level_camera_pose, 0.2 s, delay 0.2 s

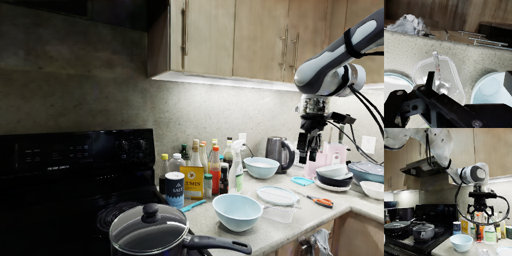R 406 190 642, -7 100 -5, -77 -8 -64, 86. Camera 451, 0 12 99, 100 -2 0
R602547410493600495423492436086

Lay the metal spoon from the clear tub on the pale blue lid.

R595573430500600498429498429061
